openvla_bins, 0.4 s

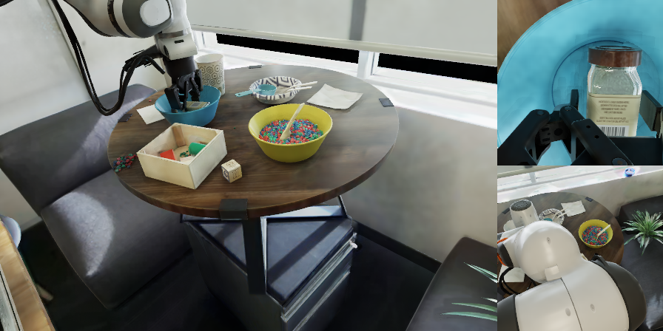R -159 -148 818, 9 79 61, 36 -60 72, 61. Camera 379, -10 -80 -60

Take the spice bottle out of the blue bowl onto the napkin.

128 128 128 126 128 128 176
